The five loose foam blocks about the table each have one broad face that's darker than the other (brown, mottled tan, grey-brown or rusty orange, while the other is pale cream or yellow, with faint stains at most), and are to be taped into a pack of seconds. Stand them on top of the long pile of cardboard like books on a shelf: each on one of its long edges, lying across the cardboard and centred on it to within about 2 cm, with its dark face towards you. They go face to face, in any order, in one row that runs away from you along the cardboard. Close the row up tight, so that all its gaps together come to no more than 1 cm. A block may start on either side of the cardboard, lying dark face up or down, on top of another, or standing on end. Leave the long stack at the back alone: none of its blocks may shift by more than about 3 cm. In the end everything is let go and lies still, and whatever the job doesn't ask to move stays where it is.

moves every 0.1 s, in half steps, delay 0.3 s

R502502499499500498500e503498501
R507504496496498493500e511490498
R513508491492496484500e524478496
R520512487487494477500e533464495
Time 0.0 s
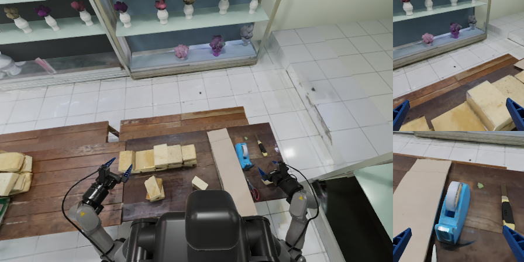C563 R606754320469557576593501537101e603730210 L401722317535527590593502464101e409734209

R527514482483492471500e543452495
R534514479478490464500e549442498
R537516475477486458500e552430502
R540516473474484455500e552420506
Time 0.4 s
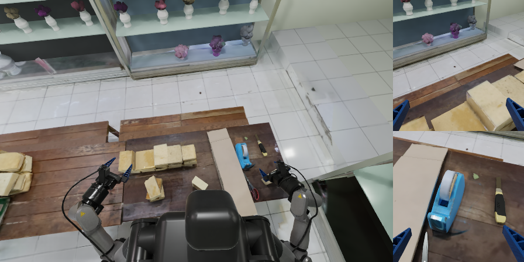C563 R611756318476568570591490541101e608724209 L401722317535527590593502464101e409734209

R542514472472482451500e552410513
R540510473473478448500e549402523
R538508474472474447500e543398531
R537508475469472446500e536394543
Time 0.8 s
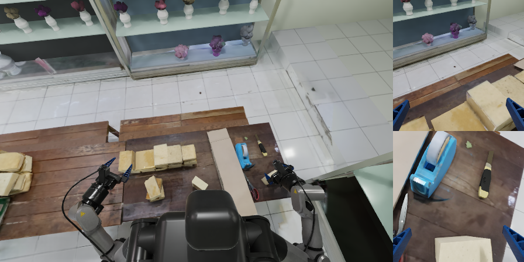C563 R620758313495584555579470553101e619708211 L401722317535527590593502464101e409734209

R530506480469470446500e530394555
R523508480470466448500e519398564
R513510484471462450500e509402571
R506512487472458454500e499412580
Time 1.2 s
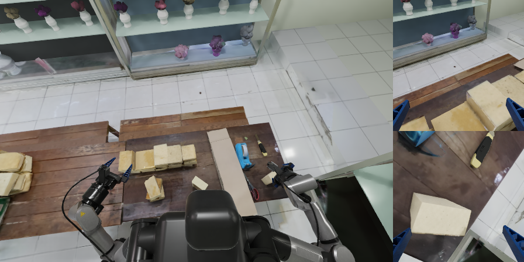C563 R628759309524590537548456576101e626686222 L401722317535527590593502464101e409734209

R497516488472456458500e489422587
R488522486472456461500e480434593
R480526485471456467500e474448597
R473530485473456470500e469462593
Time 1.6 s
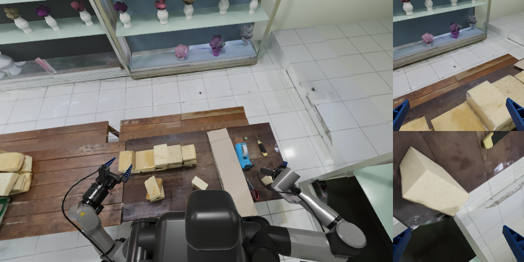C563 R630760308541585532513460591101e626670236 L401722317535527590593502464101e409734209

R473530485476458475500e464470589
R468534478475460481500e462480583
R470532477477466484500e461488574
R470532477479468487500e462496566
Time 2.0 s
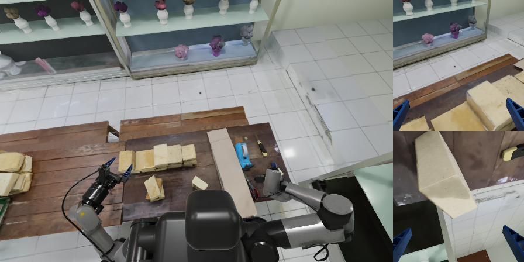C563 R624766306550580531473481594101e620661256 L401722317535527590593502464101e409734209

R474530476482472491500e467500556
R479524476484478494500e473504542
R483518482488484496500e480504531
R489512488493492497500e488504518
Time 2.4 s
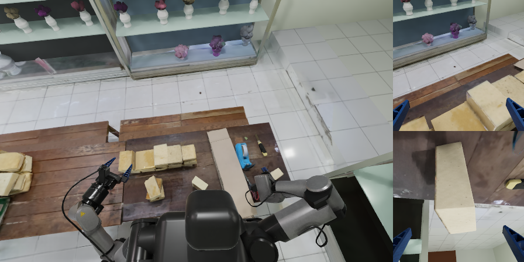C563 R619772302550580532452496588101e613659268 L401722317535527590593502464101e409734209

R496506493e496504508
hold
hold
hold
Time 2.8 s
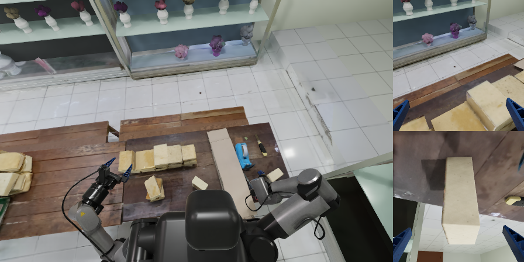C563 R617774300550581531447500585101e611659272 L401722317535527590593502464101e409734209

hold
R501508504500498500492
R504516509500498500492
R511522512502498499486
R513524513502498499490
R516526509499500498495
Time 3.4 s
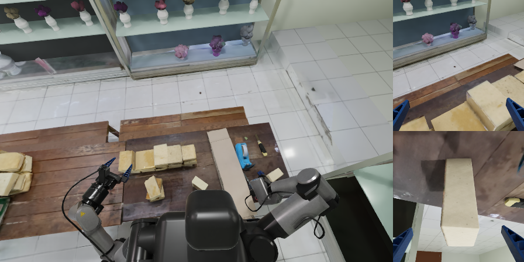C563 R617775301550581531446500584094e610661274 L401722317535527590593502464101e409734209

R514524510
R512524511
R514524510
R517524510
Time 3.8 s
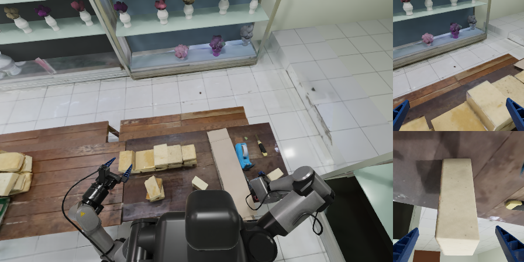C563 R620780303550580532446500584085e609664276 L401722317535527590593502464101e409734209

R516524509
R512518507
R512518507
R514522510
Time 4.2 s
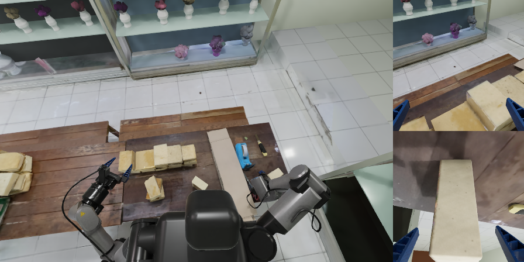C563 R622785305550580532446500584085e608667278 L401722317535527590593502464101e409734209

R517524510
R516524509
R511514505
R511512505
